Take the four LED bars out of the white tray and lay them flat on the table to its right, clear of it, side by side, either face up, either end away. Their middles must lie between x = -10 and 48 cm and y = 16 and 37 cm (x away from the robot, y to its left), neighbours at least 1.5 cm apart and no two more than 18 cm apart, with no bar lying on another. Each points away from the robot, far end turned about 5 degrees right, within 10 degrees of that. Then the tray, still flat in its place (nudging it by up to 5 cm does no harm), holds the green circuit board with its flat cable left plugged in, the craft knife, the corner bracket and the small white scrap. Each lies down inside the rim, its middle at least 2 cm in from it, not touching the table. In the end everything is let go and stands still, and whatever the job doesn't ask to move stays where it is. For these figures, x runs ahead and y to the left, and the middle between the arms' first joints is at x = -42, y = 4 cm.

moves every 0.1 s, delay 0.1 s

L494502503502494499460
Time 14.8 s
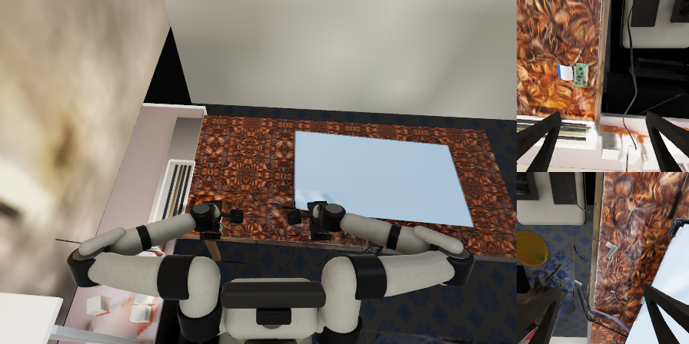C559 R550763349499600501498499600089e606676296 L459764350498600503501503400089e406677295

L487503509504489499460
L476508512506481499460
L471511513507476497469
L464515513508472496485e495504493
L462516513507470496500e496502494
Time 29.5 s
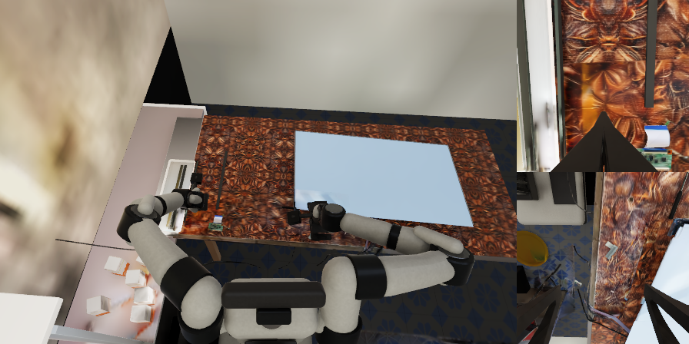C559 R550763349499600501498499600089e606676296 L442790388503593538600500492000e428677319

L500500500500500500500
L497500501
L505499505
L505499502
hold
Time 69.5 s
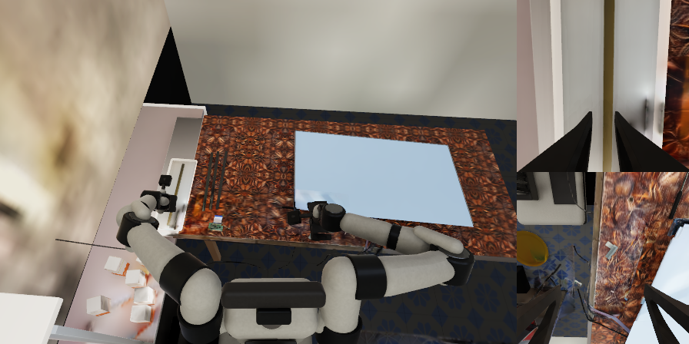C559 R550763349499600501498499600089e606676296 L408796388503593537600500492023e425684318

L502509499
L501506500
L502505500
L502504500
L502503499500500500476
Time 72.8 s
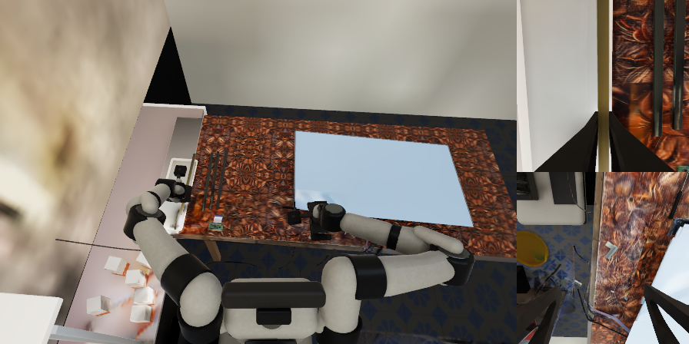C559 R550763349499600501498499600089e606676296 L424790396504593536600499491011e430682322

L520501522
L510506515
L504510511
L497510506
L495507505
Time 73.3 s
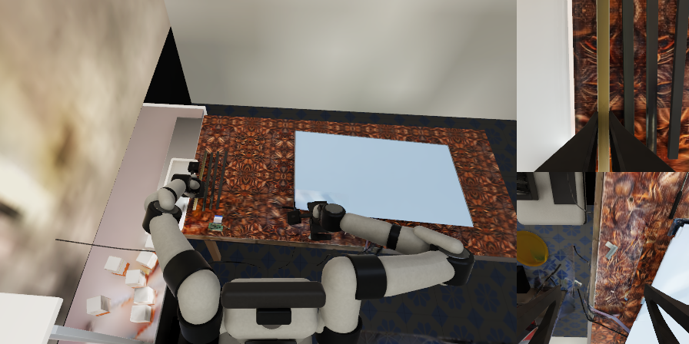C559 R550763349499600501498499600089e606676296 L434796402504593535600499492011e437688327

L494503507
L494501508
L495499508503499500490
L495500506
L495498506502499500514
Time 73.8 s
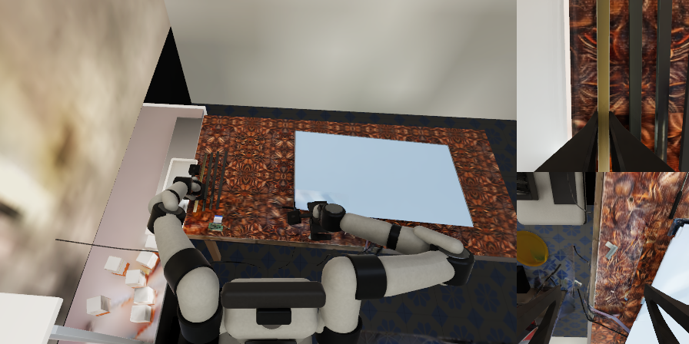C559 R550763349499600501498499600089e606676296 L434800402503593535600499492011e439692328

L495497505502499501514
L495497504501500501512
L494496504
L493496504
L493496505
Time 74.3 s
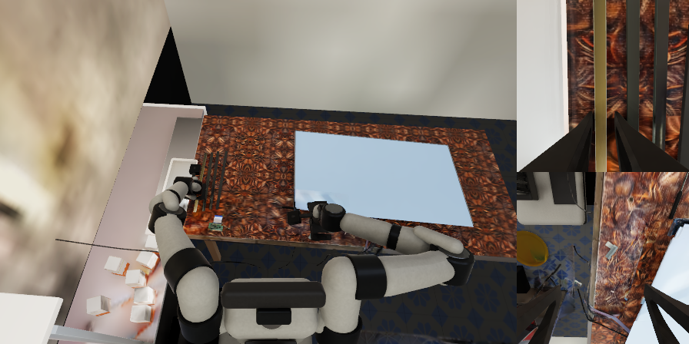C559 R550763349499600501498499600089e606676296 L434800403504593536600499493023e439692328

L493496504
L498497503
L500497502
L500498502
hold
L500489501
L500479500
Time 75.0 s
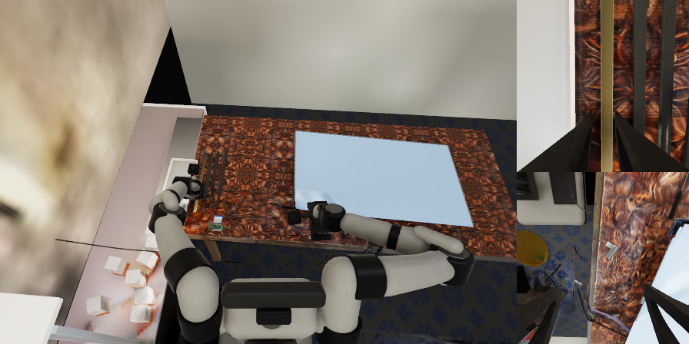C559 R550763349499600501498499600089e606676296 L433800403503593536600499493023e439691328

L502470496501500500540
L500468490502499501540
L504474483502499501538
L507479480503499501519
L511487475503499500508
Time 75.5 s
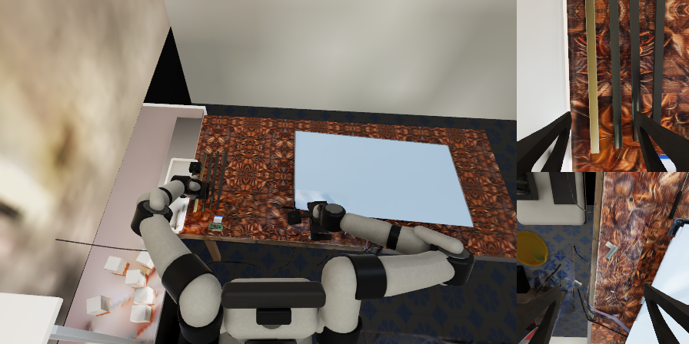C559 R550763349499600501498499600089e606676296 L438788398505593538600499491070e432681323

L513493471503499500500
L515496467503500500500
L517497465503500500500
L517497466503500501500
L517499466504500501500
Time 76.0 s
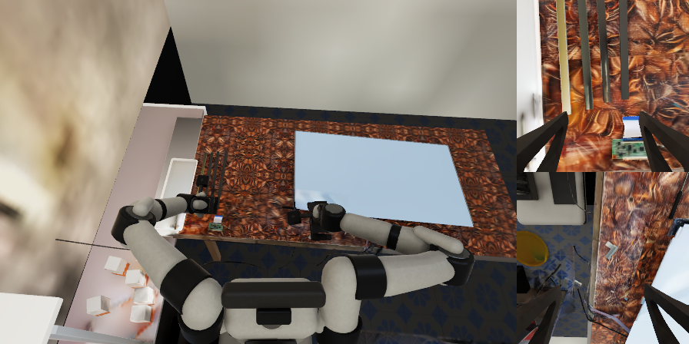C559 R550763349499600501498499600089e606676296 L447786381506591542599498489074e426674317

L516501469504500500500
L515503472
L513505484502500501500
L514508492
L507510497
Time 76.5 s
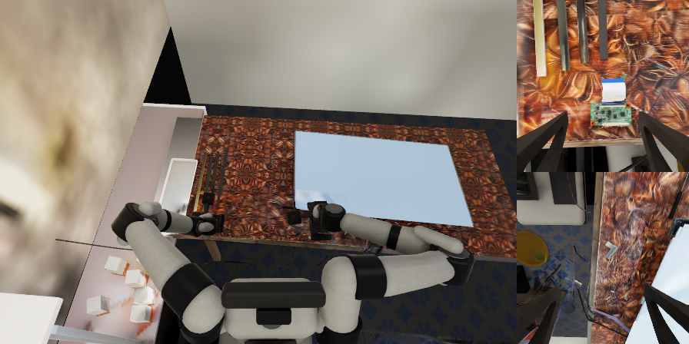C559 R550763349499600501498499600089e606676296 L454789367506589546599499488074e428670317

L501512497
L497508500
L498504499
hold
L498500501
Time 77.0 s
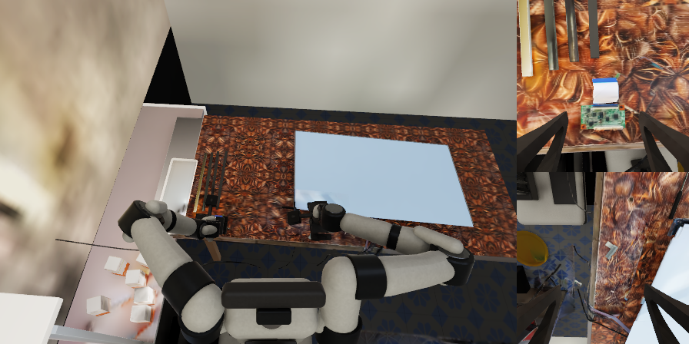C559 R550763349499600501498499600089e606676296 L456792367507588546599499488074e430673319

L498500501
hold
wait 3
L500506499
L501511497
L502513496
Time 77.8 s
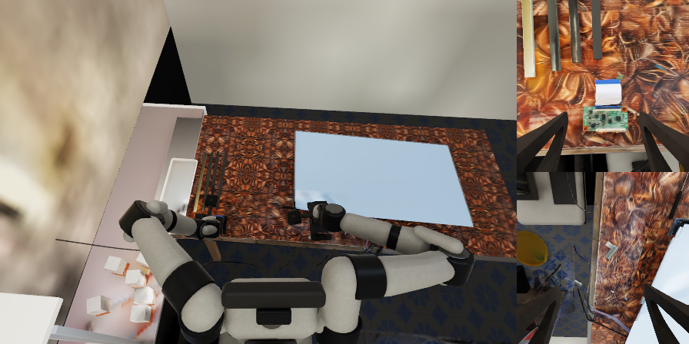C559 R550763349499600501498499600089e606676296 L455793367505588547599500488074e431674319

L502512497
L500509499
L501507500
L501505500
L501504500
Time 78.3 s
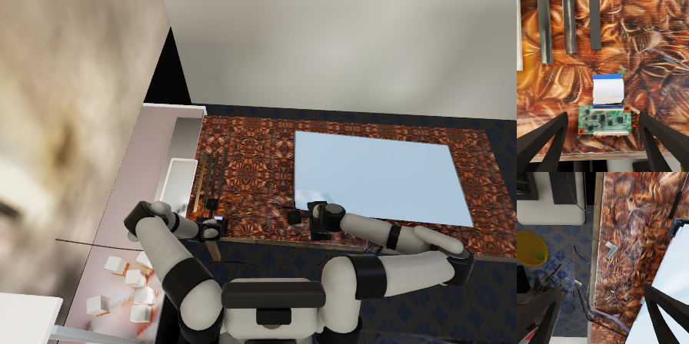C559 R550763349499600501498499600089e606676296 L455798366505589546599500489074e431678321

L501502500
hold
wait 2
L501502500
L501503500
L501504500501500499500
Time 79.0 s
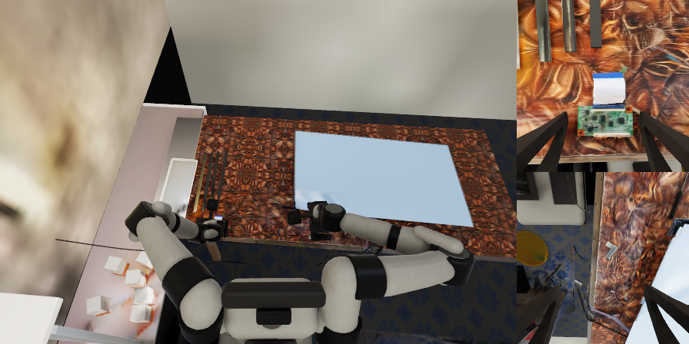C559 R550763349499600501498499600089e606676296 L455799366505589546599500489074e431679321

L501504500
L500503499500501499490
L500503499500501500490
L501501498499501500494
L502499499
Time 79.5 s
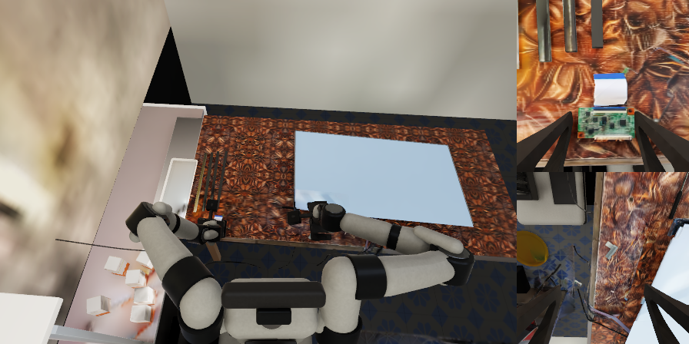C559 R550763349499600501498499600089e606676296 L455800366505588547599500490064e431680321

L502499499e496503498
L503499499e496504498
L502500499500501499486
L500501497499501500486
L500501497499500500492
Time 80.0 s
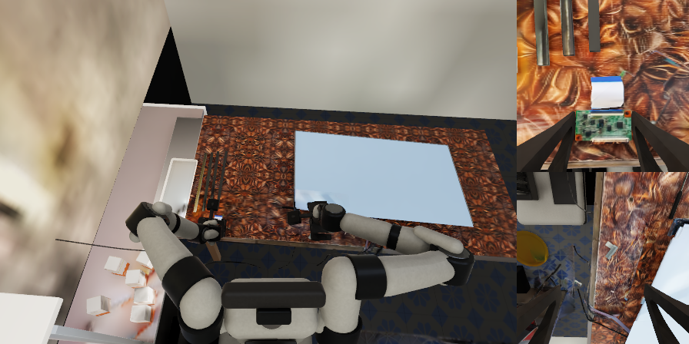C559 R550763349499600501498499600089e606676296 L455800367506588548599500489058e431680321

L500500498499500500493
L501500497499500499493
L500500498500500500493
L500493500
L500486501
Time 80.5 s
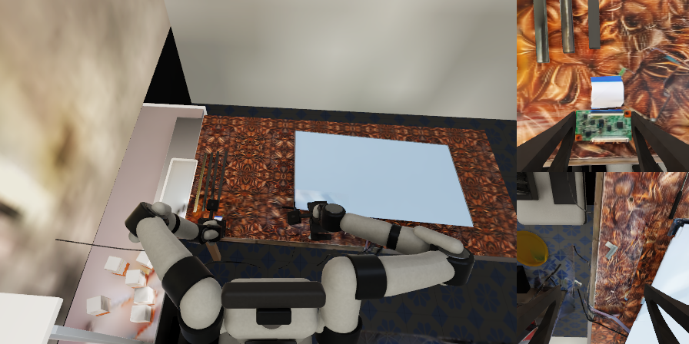C559 R550763349499600501498499600089e606676296 L456800366506588547599500489057e431679321

L500481501
L497478504
L497486502
L497494502
L498499500
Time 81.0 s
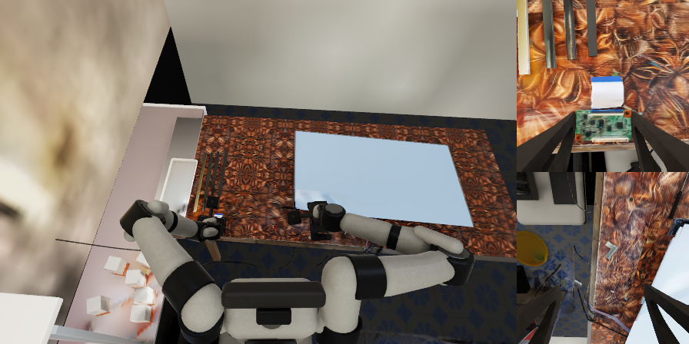C559 R550763349499600501498499600089e606676296 L456793366506588548599499488057e431673320

hold
hold
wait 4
R512500499 L497489502
R523500498 L495478504
R538500498 L479478521502500500490
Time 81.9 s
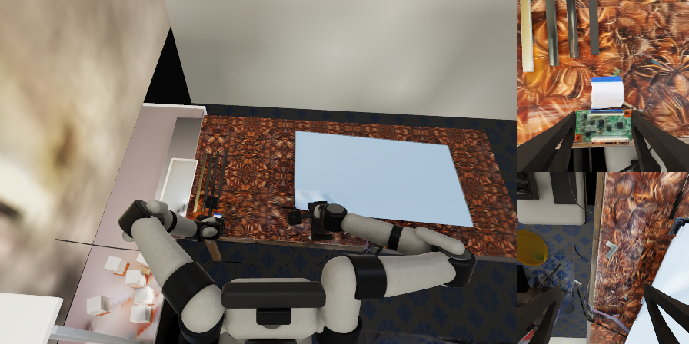C559 R552763349499600501497499600089e606675294 L455790366506588547599500489057e430672319

R545501497 L466485534503499499490e481498485
R551501496e499474472 L452492542504498500504e478509487
R551501496e497477475 L448500539504498500500
R549496499501502499500 L447507533502498501490
R549495502 L453504537503499500490
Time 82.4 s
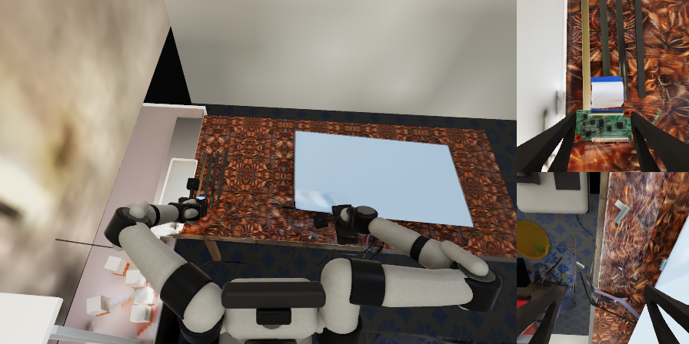C559 R573765346498600499497501600089e607665281 L436784383505585552600500491057e425671314

R549498498 L457501541504500499504e498520506
R548499497 L459502540503500499500e500523508
R548501496 L465513527501500500490
R548501496499501499500 L470520519500500501490
R548501495 L488526511500501499504
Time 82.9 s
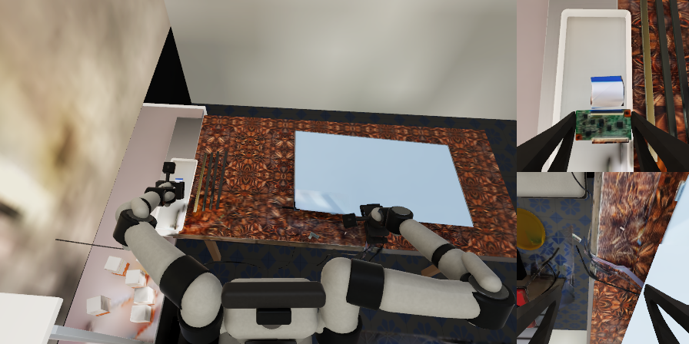C559 R597763346499600501498499600089e607660273 L413784402504582558600500493057e425680318

R546500495 L499526508
R546501494 L503523502500501500490
R545501495 L503518501
R537501496 L503513503501501500504
R528502497 L501510503
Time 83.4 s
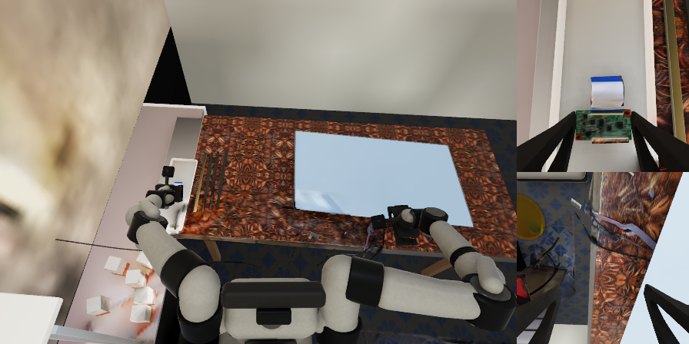C559 R620763344500600500499500600089e607659273 L410795404504582557600500493057e428690321

R519501498 L502508502500501500490
R515501499 L503507502
R506501500 L503504502501501500514
L503502501501501499513
R498501501 L502502501500501500510
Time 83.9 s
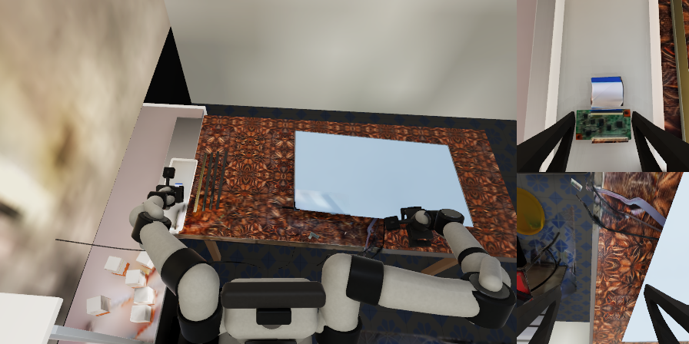C559 R629763343501600500500500600089e607660274 L410797404504582557600500493064e430693322

R498501501 L502501501
R498501501
R498501501 L502501501
hold
L502501500
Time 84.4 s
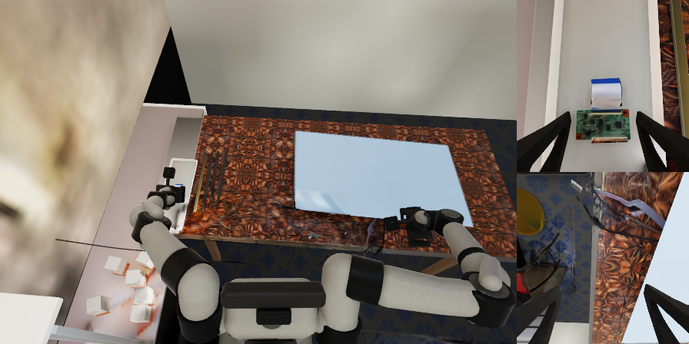C559 R629764343500600500499500600089e607660274 L410797404504582557600500493069e430693322

hold
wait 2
L500488501
L500477500
L512466500499505501460
L518460498498509503460
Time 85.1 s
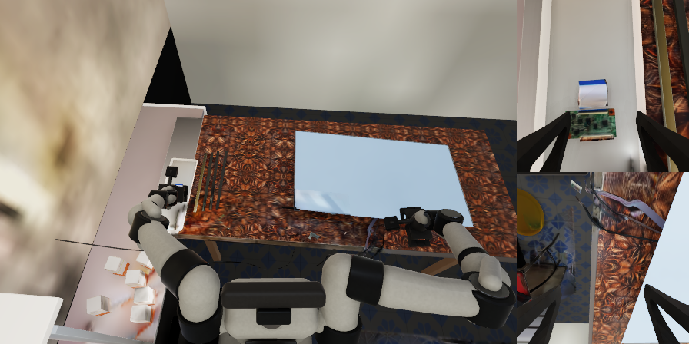C559 R629764343500600500499500600089e607660274 L415792404508583556599499488055e429688322

L538474494495515504473
L550488492494520505493
L560497491494523504500
L564500489494523503500
L562499489494523502500e510493506
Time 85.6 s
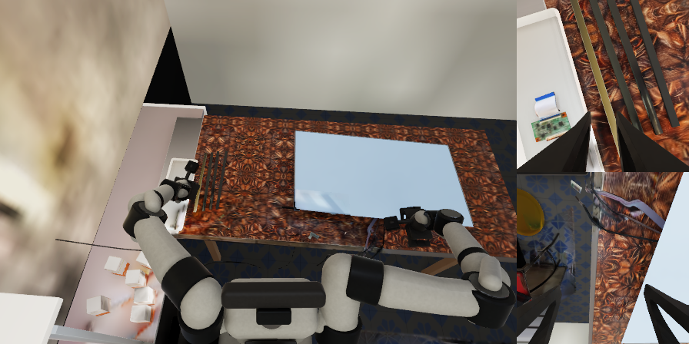C559 R629764343500600500499500600089e607660274 L436786400517588545591503460026e431677322

L560496492496524502500e511495506
L559498491497524500500
L559501487496524500500
L561500487497524499500
L562498489498524498500
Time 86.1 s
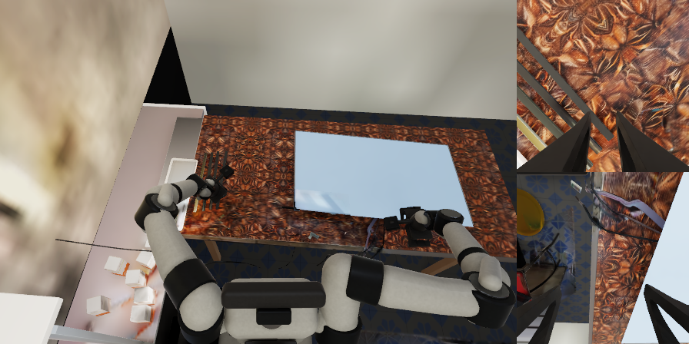C559 R629764343500600500499500600089e607660274 L466786395532591528567500426026e438675326

L561498489499524497500
L561498489500524496500e516506508
L561498489500524496500e515509508
L561499489500523495500
L561503486501523493500
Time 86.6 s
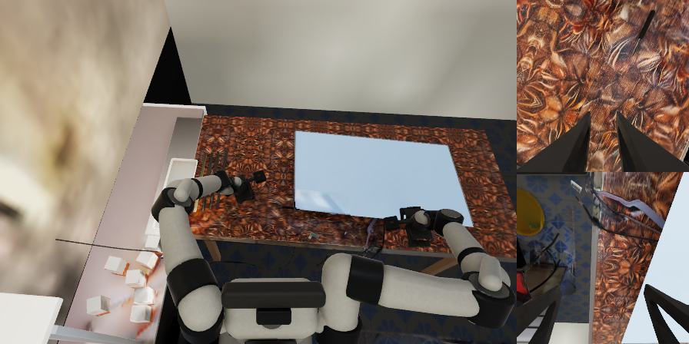C559 R629764343500600500499500600089e607660274 L496784391545589511530497405026e448677330

L561502487502523492500
L555503490502520493500
L551505491502518493500
L537511492501512495500
L525516494500506497500
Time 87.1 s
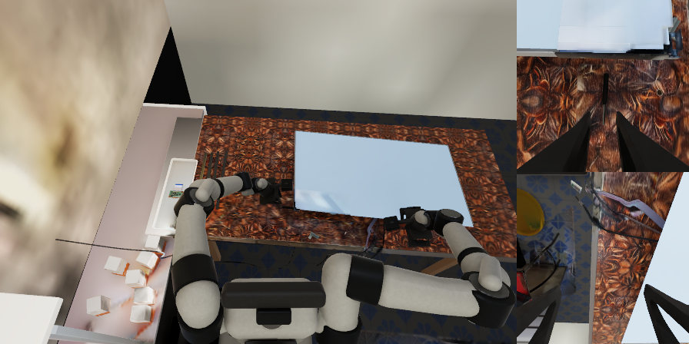C559 R629764343500600500499500600089e607660274 L523786386556583496494500400026e459684334

L514516496
L508514498
L504507499
L502502499
hold
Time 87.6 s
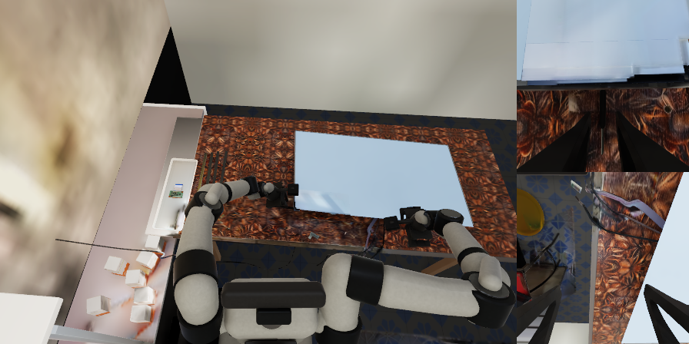C559 R629764343500600500499500600089e607660274 L528792385557582494491500400026e463691334

hold
hold
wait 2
L501506500
L502512500
L503514498
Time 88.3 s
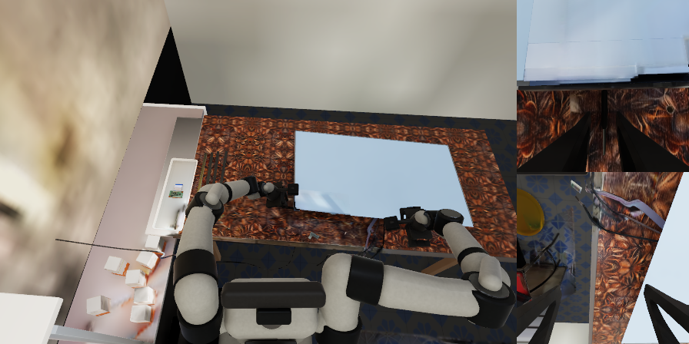C559 R629764343500600500499500600089e607660274 L528793386557582495491500400026e464692334

L503513497
L502509499
L501508499
L501506499
L502505498
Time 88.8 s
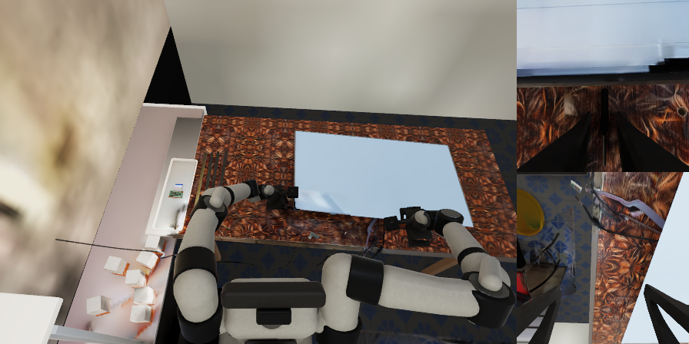C559 R629764343500600500499500600089e607660274 L529798386557582495491500400026e466696334

L502504499
L501503499
L501502499500500500473
L501501499500500500473
L500500500500500500487
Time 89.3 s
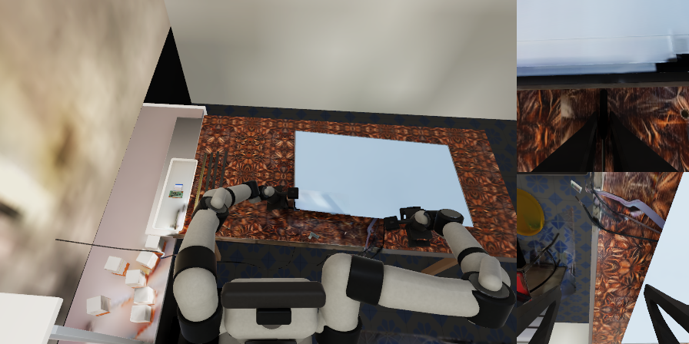C559 R629764343500600500499500600089e607660274 L529799385557582494491500400010e466697334

L499501500500500501493
L499501500500500501493
L500501500500500500493
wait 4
L497489499
L495478499
L484464503500497502493
L470458508500492504493
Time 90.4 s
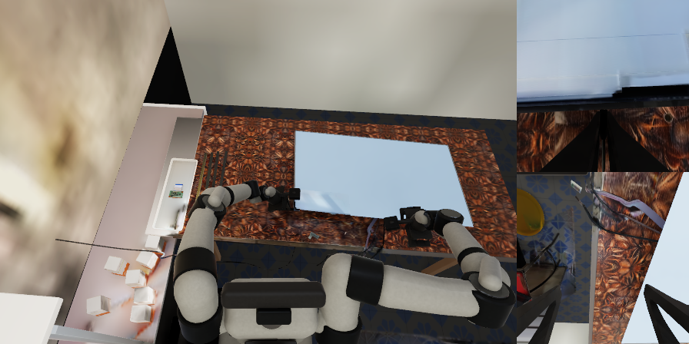C559 R629764343500600500499500600089e607660274 L530795382558581492489498401007e463693334

L450471510500485506493
L438486509500480508493
L432496506499477509493
L435498504498476507493e463487487
L438496505499476506493e463490486
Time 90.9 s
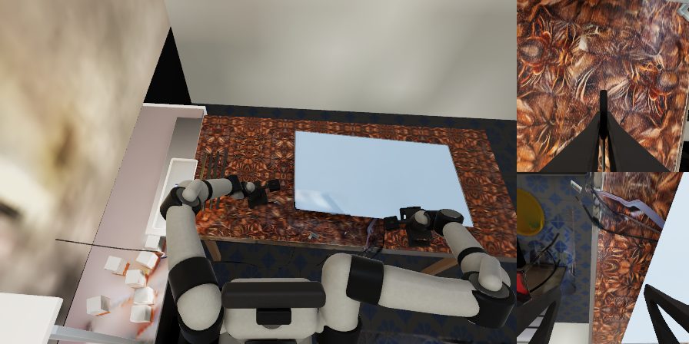C559 R629764343500600500499500600089e607660274 L505786384549587505518495402007e449679331

L436497505500476505493
L435499502500476504493
L435498503501476504493
L435497504502476504493
L436498502502476503493
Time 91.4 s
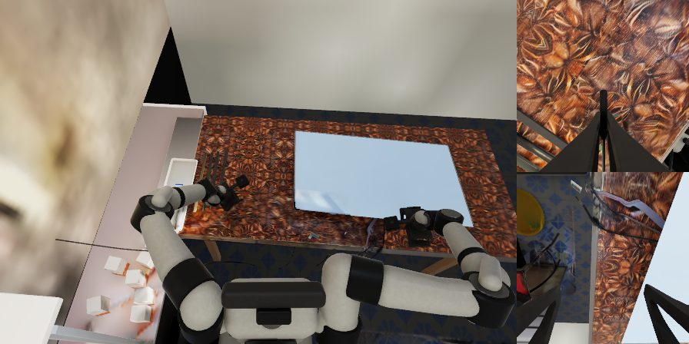C559 R629764343500600500499500600089e607660274 L474786386537590522556498417007e434675323

L436498501503476502493
L436499500503476501493e472503479
L437501499503476499493e473505479
L436502498504475499493
L435501499505475499493
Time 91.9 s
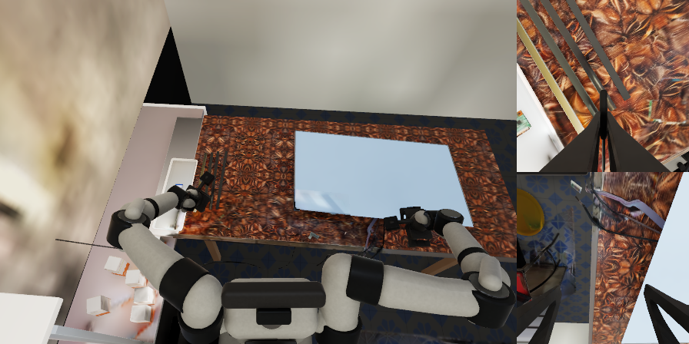C559 R629764343500600500499500600089e607660274 L443785387522589539584502446007e422675314

L436499501506476498493
L438498503507478497493
L440500502507479497493
L453509500505483497493
L465516499504487497493
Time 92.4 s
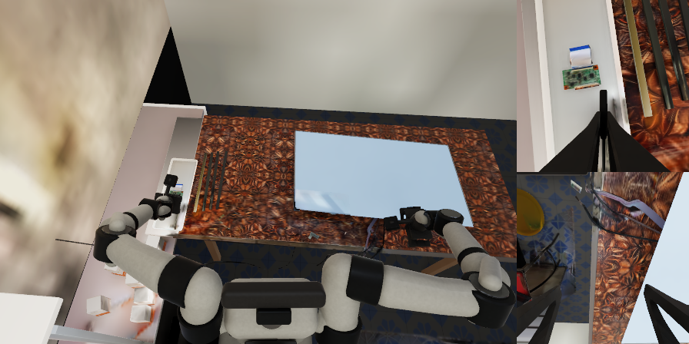C559 R629764343500600500499500600089e607660274 L413786388509584554598501482007e415678308

L482520499502493498493
L493521499501496499493
L501516502e499516502
L504513503e499514501
L500511499
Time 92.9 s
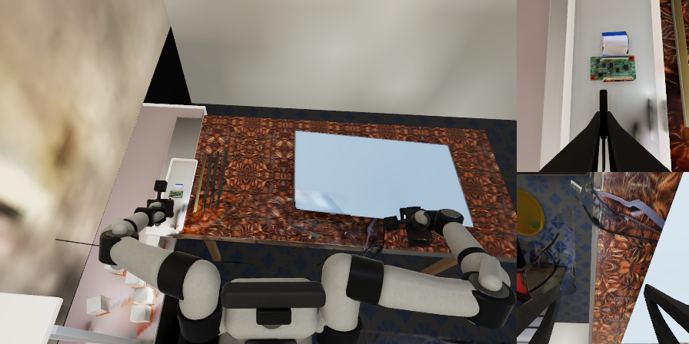C559 R629764343500600500499500600089e607660274 L406794388505582557600499492007e414686308

L499511497
L499507500
L501504503
L501500504501500500514
L501499502501500500511
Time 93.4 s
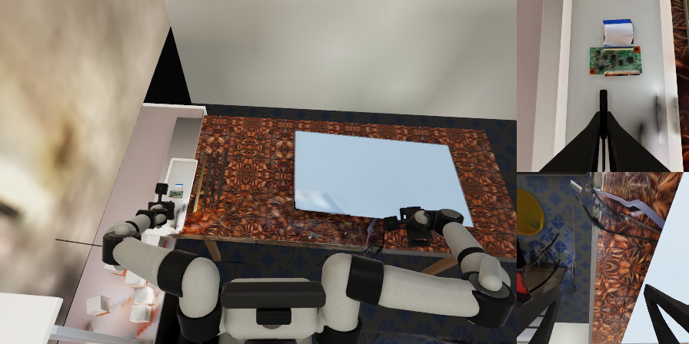C559 R629764343500600500499500600089e607660274 L405799387505582556600500492008e414689309

L501499501501500500509
hold
hold
hold
hold
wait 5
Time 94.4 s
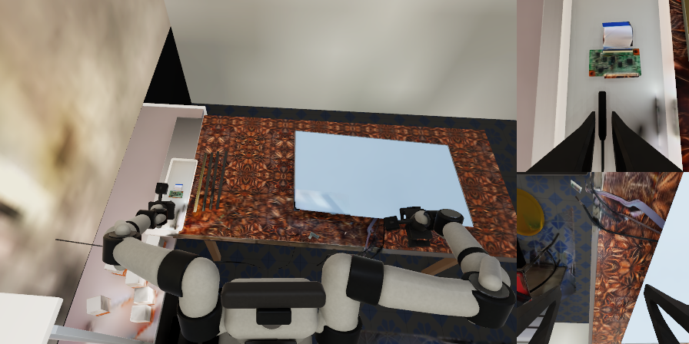C559 R629764343500600500499500600089e607660274 L406798387505582557600500492017e414689309

hold
L500488501
L500477501
L508465499500506505511
L513460496499512510511
L530474493498520514506
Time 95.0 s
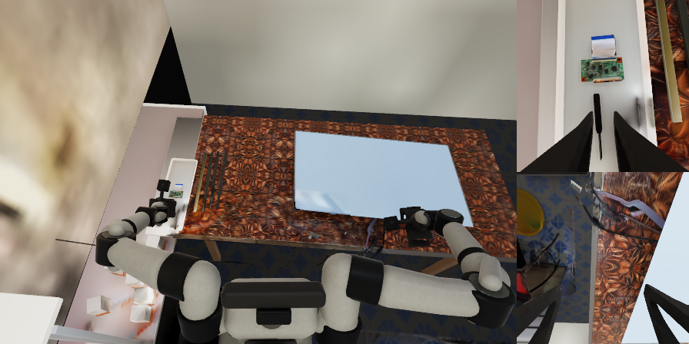C559 R629764343500600500499500600089e607660274 L410790386506582557599503485024e414683307

L537488493498524517500
L544497491497526517500
L547500490497527516500
L545498492498527516500
L544496494499527516500
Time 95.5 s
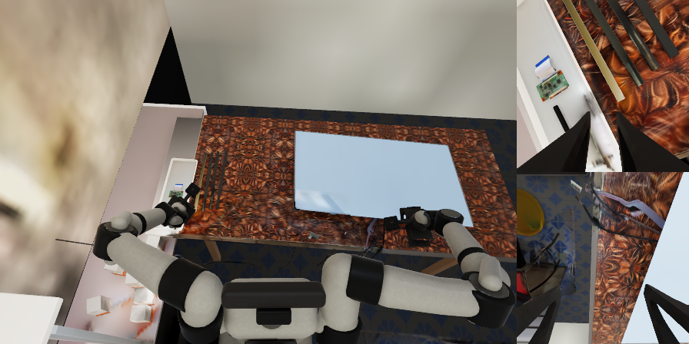C559 R629764343500600500499500600089e607660274 L430786381507587550578526444027e417675309

L546497493499528515500e512494511
L546498492499528515500e513496511
L543498491498527515500
L544497492499528515500
L545497492499529514500
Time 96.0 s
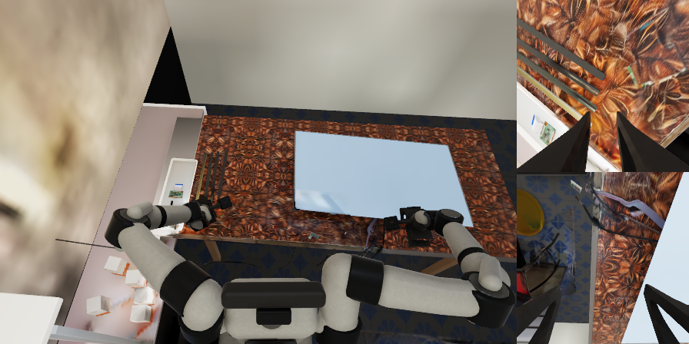C559 R629764343500600500499500600089e607660274 L452786376507590544533540414027e425672315

L546499491498530514500e518498513
L545499491498529514500e517499512
L544499490498528512500
L545501487497529512500
L545498491499530512500
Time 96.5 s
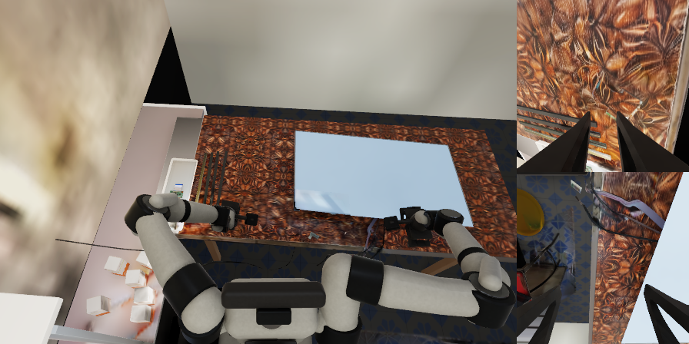C559 R629764343500600500499500600089e607660274 L476786370508593537476537410027e436670322

L545497493499530512500e528496512
L545499490499530512500e526498510
L544499490499529511500
L545499490499530510500
L545498492499531510500
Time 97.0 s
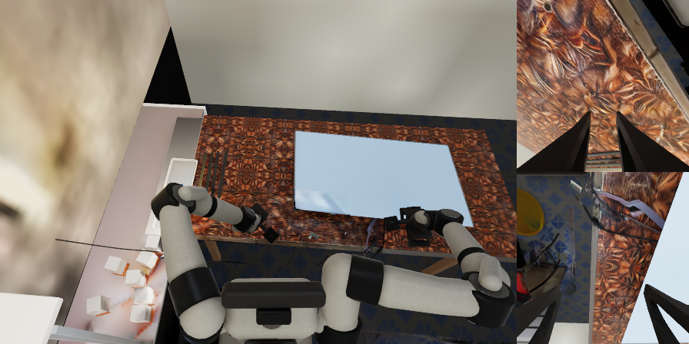C559 R629764343500600500499500600089e607660274 L499786365508595529427526437027e451667328

L543499494500530510500e528500505
L544499492500531509500e524503505
L545500491499530507500
L544501490499530508500
L545500491500530508500
